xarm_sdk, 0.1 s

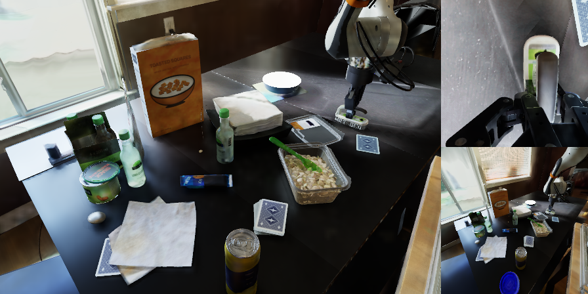R 356 -407 41, -5 0 -100, 1 100 0, 19. Camera 203 503 538, 49 -63 -61, -80 -60 -3
arm.set_servo_cartesian([356.1, -406.7, 41.2, 180.0, -2.7, 179.5])
arm.set_gripper_position(193)

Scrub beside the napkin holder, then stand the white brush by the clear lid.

arm.set_servo_cartesian([355.0, -405.2, 41.2, 180.0, -2.7, 179.5])
arm.set_gripper_position(451)
